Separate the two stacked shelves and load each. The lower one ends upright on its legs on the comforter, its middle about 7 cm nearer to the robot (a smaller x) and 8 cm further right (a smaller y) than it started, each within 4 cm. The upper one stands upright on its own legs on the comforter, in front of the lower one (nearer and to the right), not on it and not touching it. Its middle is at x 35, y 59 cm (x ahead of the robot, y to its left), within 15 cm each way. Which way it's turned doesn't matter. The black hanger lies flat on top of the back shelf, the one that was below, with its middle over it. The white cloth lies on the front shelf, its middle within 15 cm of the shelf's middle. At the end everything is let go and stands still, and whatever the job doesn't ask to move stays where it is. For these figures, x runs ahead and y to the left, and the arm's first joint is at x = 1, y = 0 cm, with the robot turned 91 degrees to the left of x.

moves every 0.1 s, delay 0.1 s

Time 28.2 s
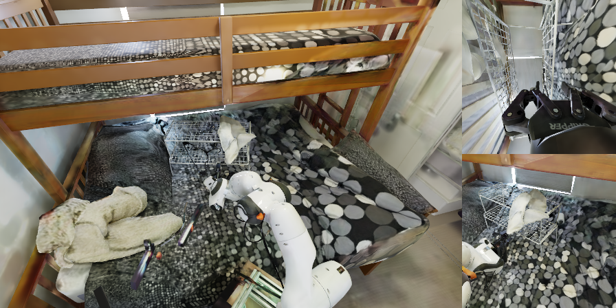C542 R476760508500508600496600492060e529677373

R475508497505496497500
R475505497503497498500
R475502497503498499500
R475502497502498499500
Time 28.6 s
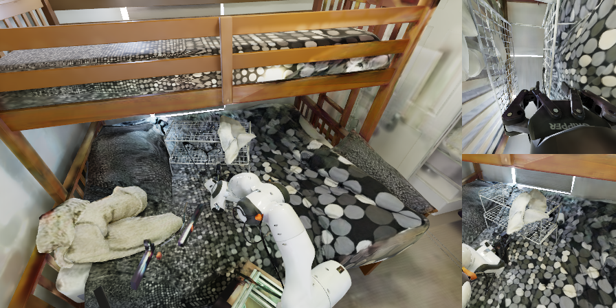C542 R476762508498505600500600495060e528678373

R475502497502498499500
R478503497
R485504499
R493504501
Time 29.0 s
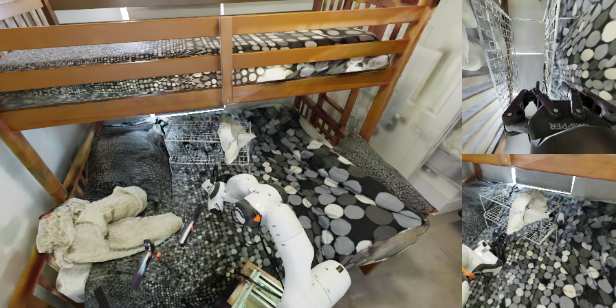C542 R471762506496504600500600496060e526680372

R500502503
R503500503
R504499502
R503499500
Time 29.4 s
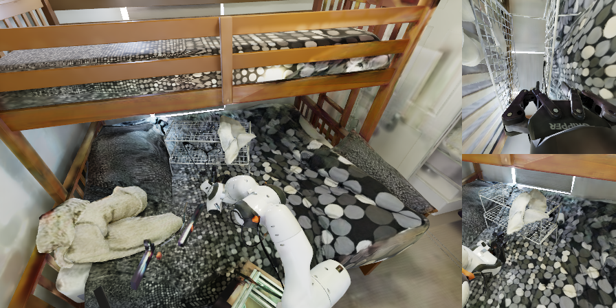C542 R469763507496502600501600498060e525682373

R503500499
R501501498
R500501498
R500501498
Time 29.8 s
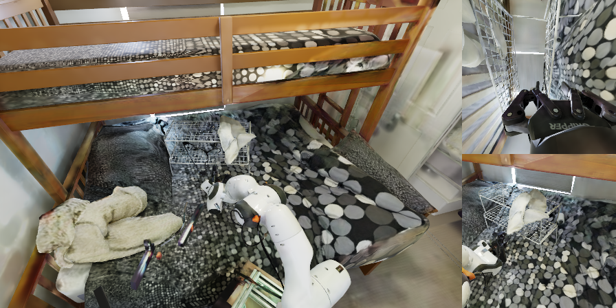C542 R470762507496502600501600498060e525682373

R501500498
hold
R502500499
R501500499
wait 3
